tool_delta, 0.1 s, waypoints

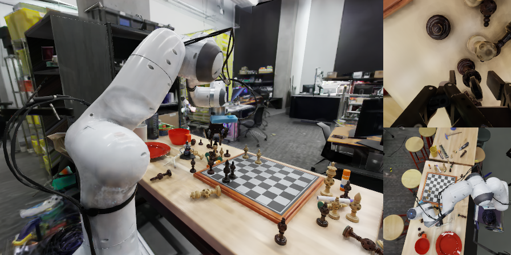R 134 341 986, 0 100 0, -98 0 -19, 45. Camera 391, 0 24 97, 100 0 0

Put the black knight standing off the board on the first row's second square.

R499500500500500500455
